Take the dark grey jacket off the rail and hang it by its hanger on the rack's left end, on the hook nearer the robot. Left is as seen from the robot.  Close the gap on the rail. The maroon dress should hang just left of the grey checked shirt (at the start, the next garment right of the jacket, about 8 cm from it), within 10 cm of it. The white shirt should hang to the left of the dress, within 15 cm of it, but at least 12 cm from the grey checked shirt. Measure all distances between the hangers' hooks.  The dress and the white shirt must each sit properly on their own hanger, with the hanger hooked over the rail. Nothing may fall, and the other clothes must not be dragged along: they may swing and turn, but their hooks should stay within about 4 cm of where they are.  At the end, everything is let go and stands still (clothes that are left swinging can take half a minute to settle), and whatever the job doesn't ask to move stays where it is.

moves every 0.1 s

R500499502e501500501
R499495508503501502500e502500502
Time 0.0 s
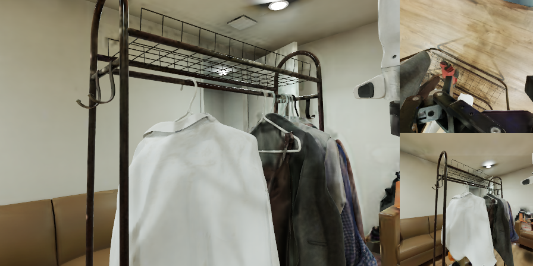C498 R584528351516597519453524415088e682459288

R497488517506502503500e504500505
R495479529510504506500e508500509
R493470540513506509500e511500514
R491461549516507512500e515501518
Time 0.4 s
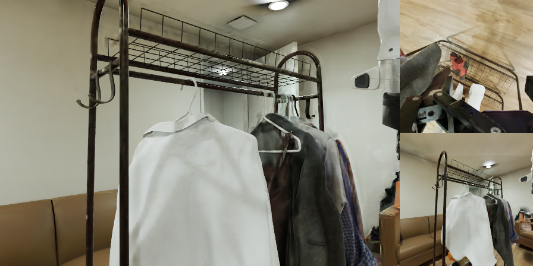C498 R583523360512595527448530420088e683459290

R490454556518508514500e517501521
R490447562520509517500e519502524
R490442567522510519500e520503527
R491437571523511521500e521504530
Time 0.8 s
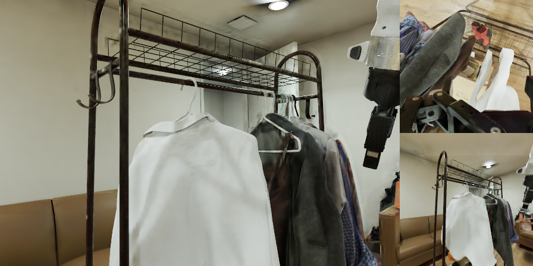C498 R581511377503590544438536430088e687459295

R493434574523511523500e521505533
R494433576523511525500e521506535
R496433577522510526500e520507538
R497435576521509526500e518507540
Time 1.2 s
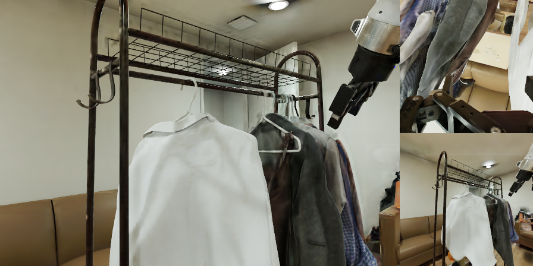C498 R579488405488573568421534450088e692460306

R497439575521507526500e517508542
R497443573520506525500e514509544
R497450570519505525500e512510545
R496457566517503524500e510511545
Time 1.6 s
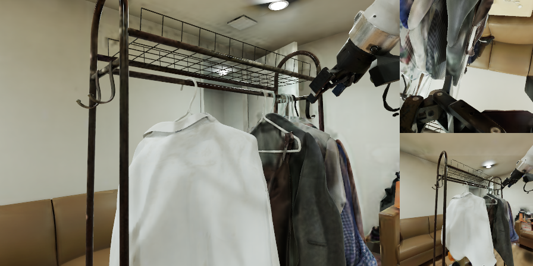C498 R579472428479552583410523463088e696463318

R495464562516501522500e508512545
R493472558515499520500e506512544
R491480553513498518500e504513543
R489488548512496516500e502513541
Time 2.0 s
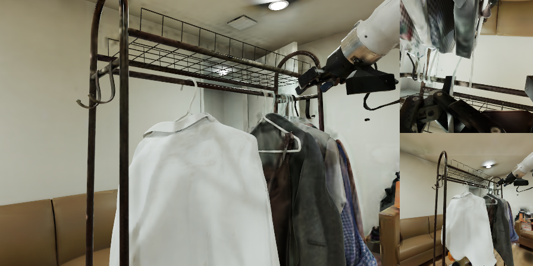C498 R579465446472533590406511467088e697465329

R488494543510495514500e501513539
R487500538509494512500e500513536
R486504533508494510500e499513533
R486506527507493509500e498512530
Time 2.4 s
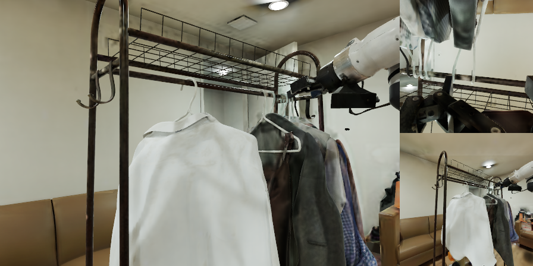C498 R576465457466522592407504464088e696468338

R486508522505493507500e498512527
R488507518504494506500e498510523
R490505514503495504500e499509519
R492501509503496503500e500508515
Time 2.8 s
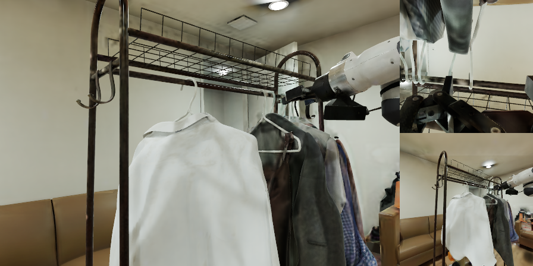C498 R573470463461516591408501460088e695470344

R493498505502497502500e501506511
R495496503501497502500
R496495502501497502500
R497496502501497502500
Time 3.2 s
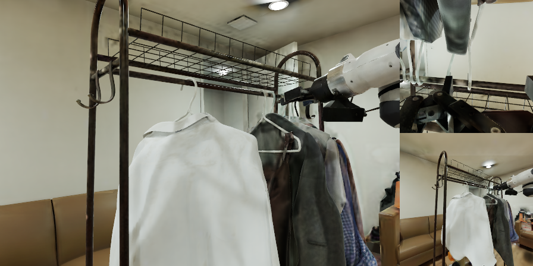C498 R573470463460515591408501460088e695470345

R497496502501498502500
R498498501
R498498501
R499499500
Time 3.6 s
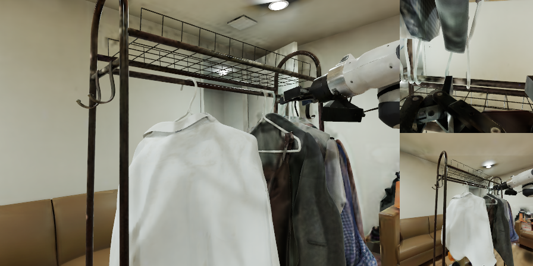C498 R572469464459514590409500458088e695471346

hold
hold
hold
hold
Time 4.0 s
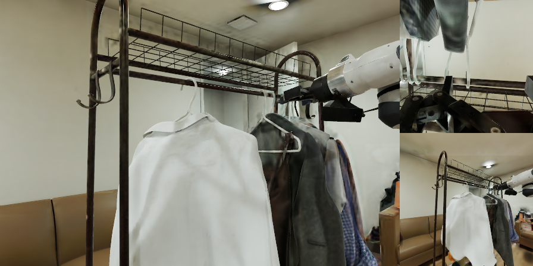C498 R572469464458514590409499458088e696472347

R498499508500500499460
R496499516500501499460
R491497535500501499460
R486496549500502499464
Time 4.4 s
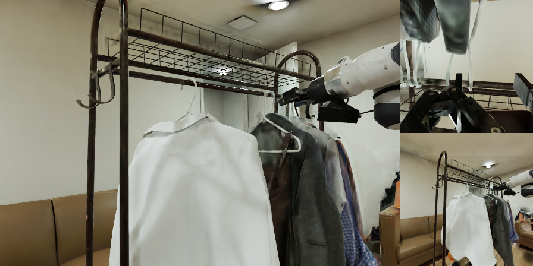C498 R571470469459514590409498458061e693473350

R482493561501503498474
R480489567502503497484
R480486561503503497494
R483483554503502497500
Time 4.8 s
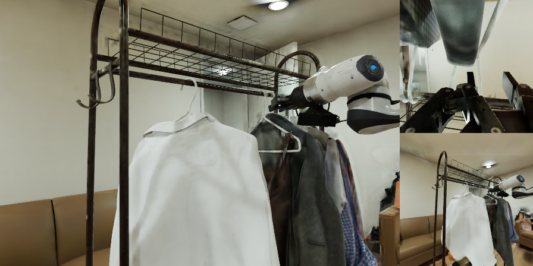C498 R565471487461515591408498461040e682476362

R486483546502502498500
R488484542
R490486537
R491489533
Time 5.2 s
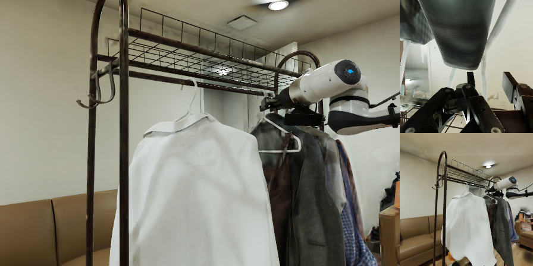C498 R561470497463514592407500463040e673479369

R494490523
R498489514
R501488508
R504487504
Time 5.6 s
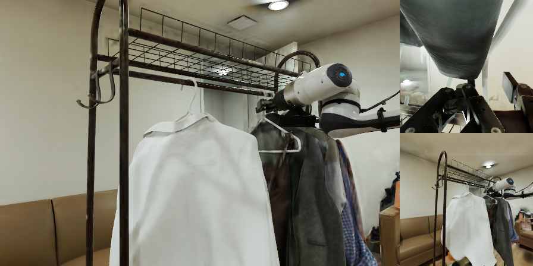C498 R559471502463515592407500463040e669483373

R505486502
R504487501
R503489500
R501492499
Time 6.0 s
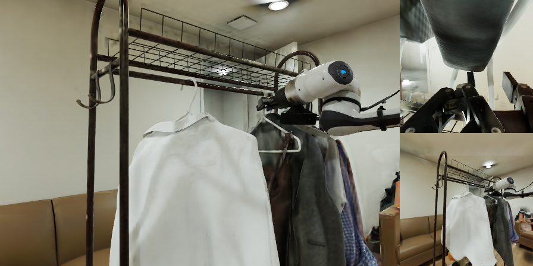C498 R560468504463514592407500462040e669483374

R500495498
R500497498
R500499498
hold
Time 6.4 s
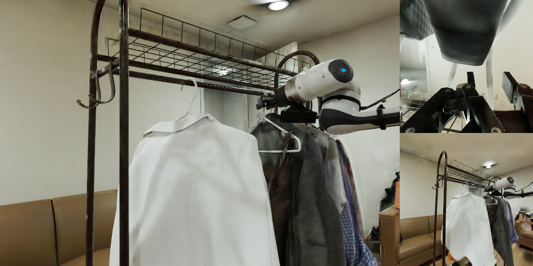C498 R559467503462514591408500462040e669483374

hold
hold
R501501499500500500460
R501501499500500500460
R501501499500500500463
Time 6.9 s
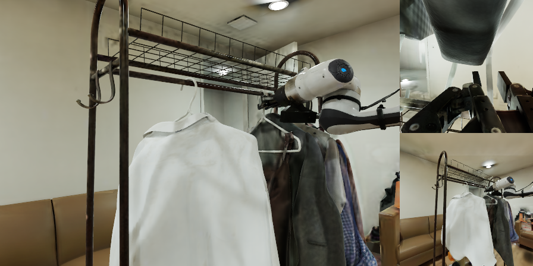C498 R559467503462514591408500462022e669483374

R501501499500500500473
R501501499500500500483
R501501499500500500492
R501501499500500500493
R501501499500500500493
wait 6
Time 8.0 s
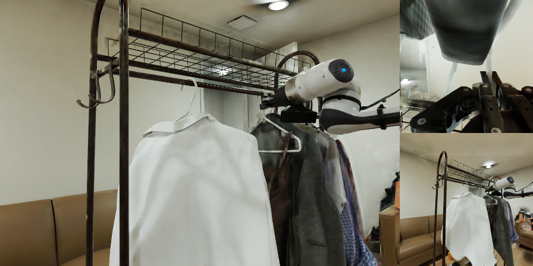C498 R560467503462514591408500462008e669483373

hold
hold
R496497497
R492494494
R482494487
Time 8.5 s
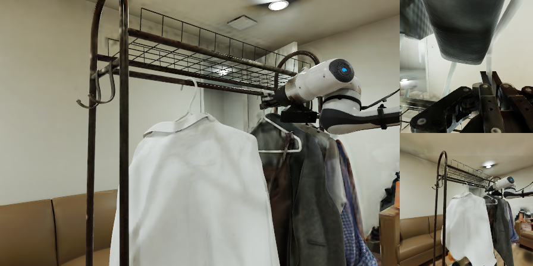C498 R559467502462514591408500461008e669483373

R473494480
R469494477
R468494478
R474498483
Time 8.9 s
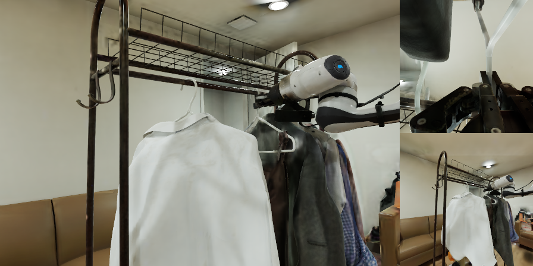C498 R551467495460515590409500460008e667481372

R480501488501503500493
R489501494501503500493
R494501498
R495501500
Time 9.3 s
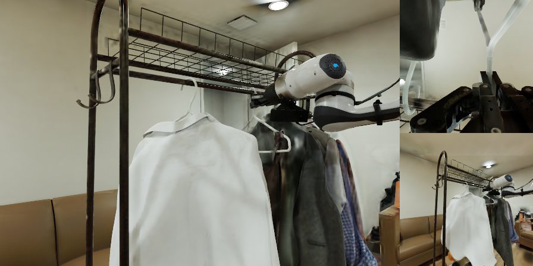C498 R548467493461514591408500461008e666479371

R495501500
R495501500
R495501500
R496501500
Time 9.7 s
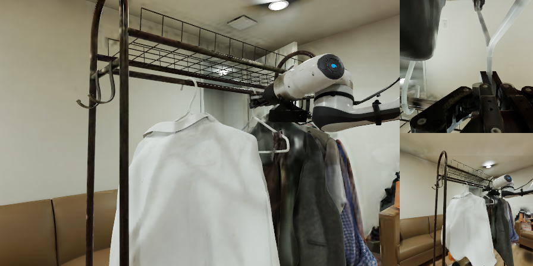C498 R548467493462514592408500462008e665479371

R497501501
hold
hold
R500501502
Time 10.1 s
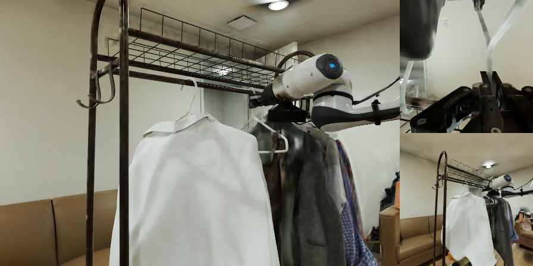C498 R547467492463514592407501462008e665479371

R500500502
R500500502
hold
hold
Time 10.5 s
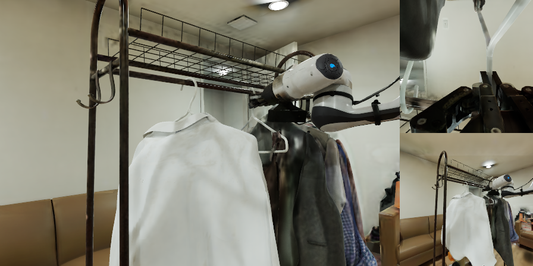C498 R547467492463514592407501462008e665479371

hold
hold
hold
hold
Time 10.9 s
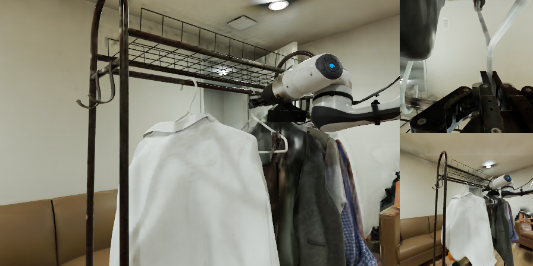C498 R547467493463514592407500462008e665479371

hold
hold
hold
hold
